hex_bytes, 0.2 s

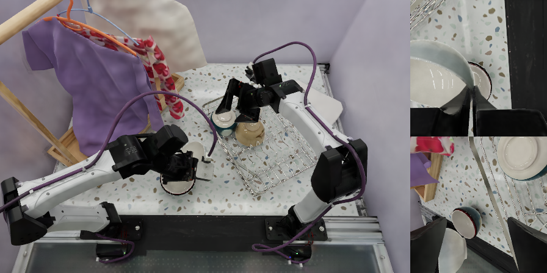R 80 750 501, -58 74 35, 79 61 1, 85. L -50 755 284, 60 80 5, -11 14 -98, 5. Camera 952, 0 87 48, 100 0 0

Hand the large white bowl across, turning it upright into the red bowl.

8A481A8B864486979C04B77585580F7B16508A6FFF
